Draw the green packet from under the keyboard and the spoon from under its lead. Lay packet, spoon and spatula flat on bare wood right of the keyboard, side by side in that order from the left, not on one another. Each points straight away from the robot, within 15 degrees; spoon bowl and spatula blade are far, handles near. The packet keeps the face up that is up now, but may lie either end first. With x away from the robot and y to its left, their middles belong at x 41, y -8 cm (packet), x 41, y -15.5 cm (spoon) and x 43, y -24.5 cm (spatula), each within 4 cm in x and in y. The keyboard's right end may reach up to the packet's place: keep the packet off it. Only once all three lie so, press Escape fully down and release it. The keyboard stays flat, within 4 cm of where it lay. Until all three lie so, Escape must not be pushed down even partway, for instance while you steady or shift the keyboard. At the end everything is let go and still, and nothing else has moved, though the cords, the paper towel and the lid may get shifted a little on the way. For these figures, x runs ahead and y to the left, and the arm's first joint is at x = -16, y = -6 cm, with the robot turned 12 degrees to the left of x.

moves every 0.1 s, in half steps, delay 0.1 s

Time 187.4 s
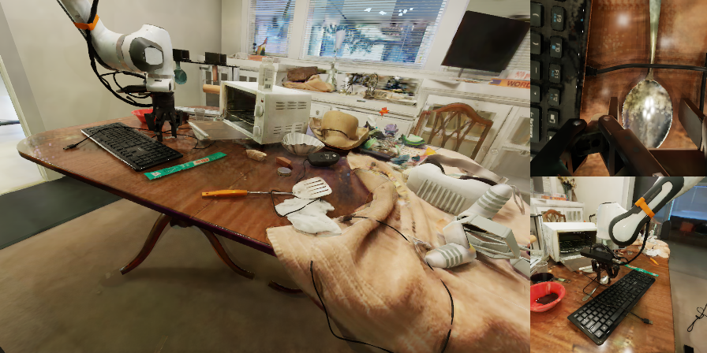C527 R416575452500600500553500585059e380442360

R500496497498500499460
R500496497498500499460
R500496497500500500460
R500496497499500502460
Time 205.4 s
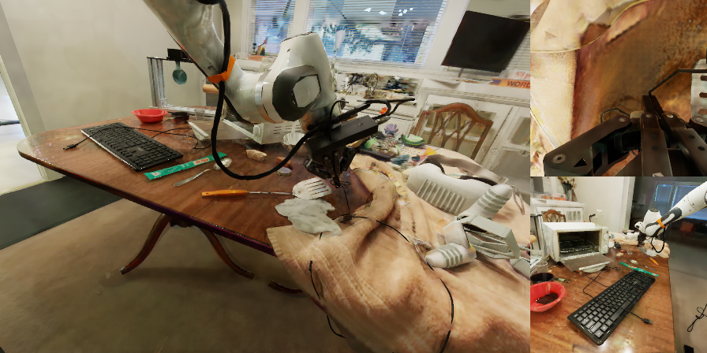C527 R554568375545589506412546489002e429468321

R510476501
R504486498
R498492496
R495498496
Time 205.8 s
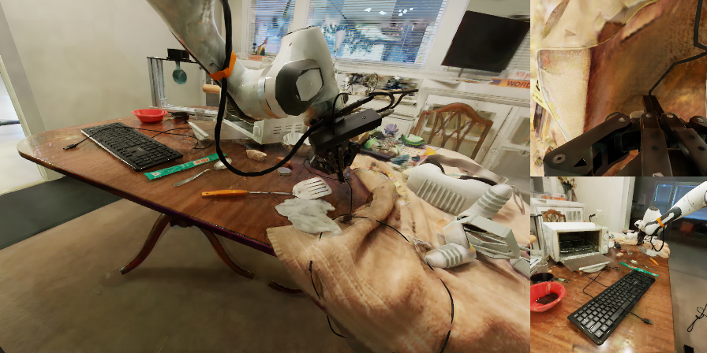C527 R556565376547588506412547490002e429468322

R495498496
R495498496
R497498497
R497498497
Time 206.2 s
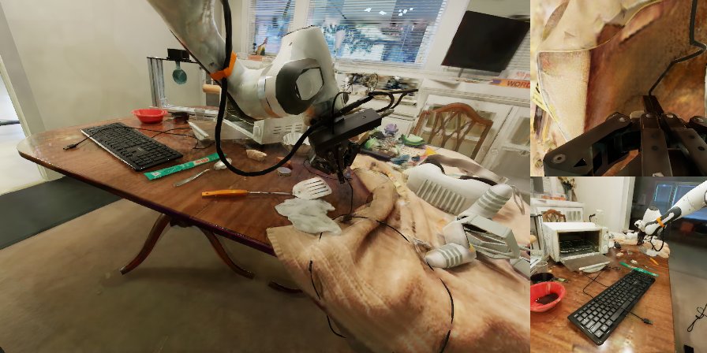C527 R556565375547588505412547491002e428468322

R496498499
R496496499
R496498499
R496498499
R496500499
R496502499
R496502499
R496502499
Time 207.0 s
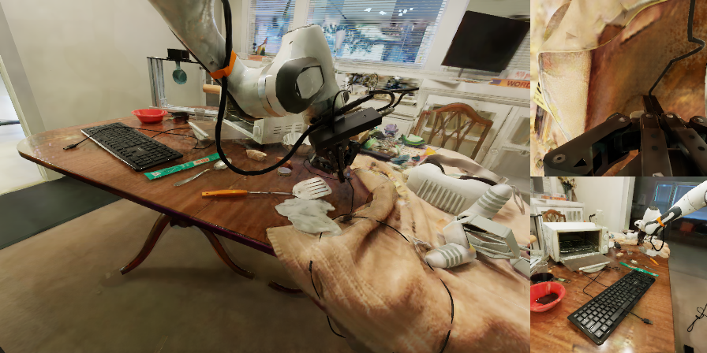C527 R556565375547588505412547491002e428467322

hold
hold
hold
hold
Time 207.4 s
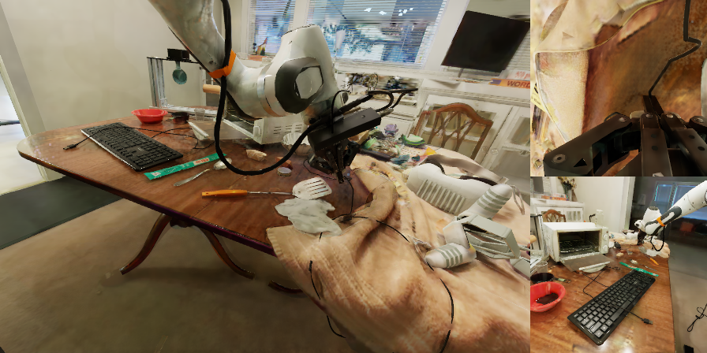C527 R556565375546589505412546491002e428467322

hold
hold
R503500500500500500518
R503500500500500500518
R502500501500500500517
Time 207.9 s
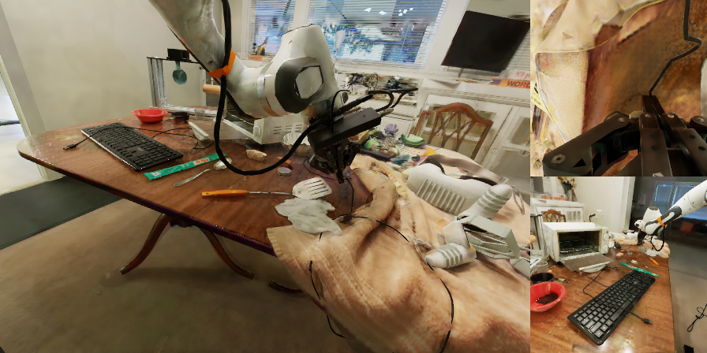C527 R556565375546589505412546491007e428467322

R502500501500500500508
hold
hold
hold
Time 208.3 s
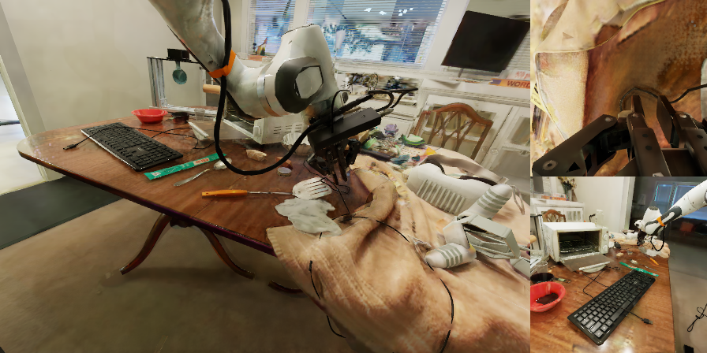C527 R556565375546589505412546491020e428467322

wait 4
R497486500
R493472499
R477442496502502501500
R460420492503504503500
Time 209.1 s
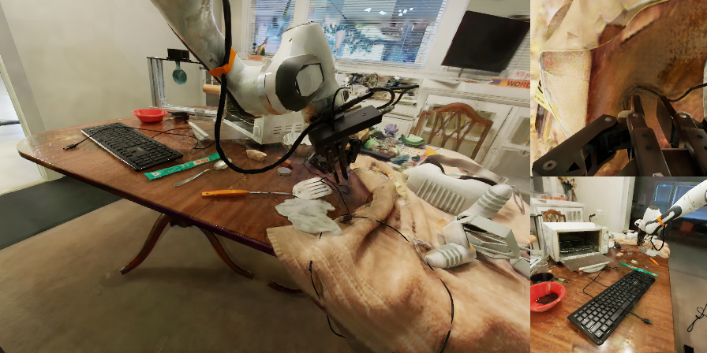C527 R556563375547588505412547491020e428465322

R433424486505520509500
R412438481507534514500
R391466474512550520505
R378488474515560523505
